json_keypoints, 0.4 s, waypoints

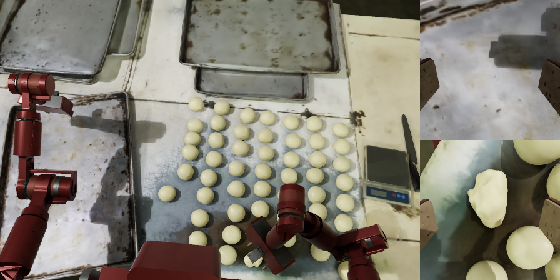R 197 -186 75, -8 11 -99, 78 63 0, 73. L 613 535 95, 29 4 -96, -5 -100 -6, 74. Camera 22 -39 1114, 46 3 -89, 9 -100 2
{"right": {"points": [207.4, -199.6, 194.1, 161.0, -215.4, 75.1, 233.5, -156.9, 75.5]}, "left": {"points": [578.7, 530.4, 209.8, 611.2, 488.4, 92.4, 615.8, 582.0, 97.6]}}

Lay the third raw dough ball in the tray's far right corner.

{"right": {"points": [207.5, -199.6, 194.1, 161.0, -215.6, 75.1, 233.8, -156.9, 75.5]}, "left": {"points": [521.9, 329.9, 193.0, 516.4, 277.2, 75.4, 581.1, 345.3, 79.5]}}
